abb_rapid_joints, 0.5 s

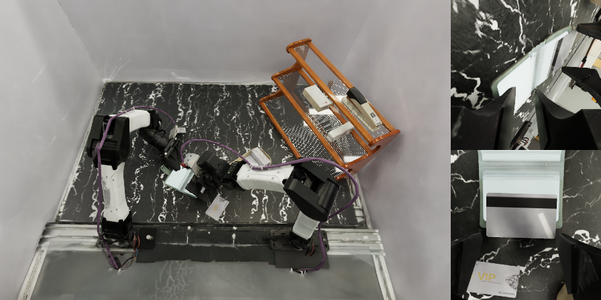R joints 60 97 53 -8 -4 -4, 191 38 38, 26 57 -78, 91 -42 0, 91. L joints -7 126 82 -68 48 26, 276 153 27, -33 -71 -62, -22 -58 78, 22. Camera -179 -40 931, 51 0 -86, 1 -100 1
T_ROB_R: MoveAbsJ [59.5,96.6,52.9,-8.2,-3.7,-4.1], vmax, fine, tool0;
T_ROB_R: g_MoveTo 91.1;
T_ROB_L: MoveAbsJ [-6.9,126.4,82.2,-68.1,48.1,25.9], vmax, fine, tool0;
T_ROB_L: g_MoveTo 21.7;

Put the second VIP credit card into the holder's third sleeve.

T_ROB_R: MoveAbsJ [59.8,98.3,52.8,-6.4,-3.1,-3.1], vmax, fine, tool0;
T_ROB_R: g_MoveTo 92.0;
T_ROB_L: MoveAbsJ [-7.1,126.1,82.6,-67.6,46.6,26.0], vmax, fine, tool0;
T_ROB_L: g_MoveTo 21.8;
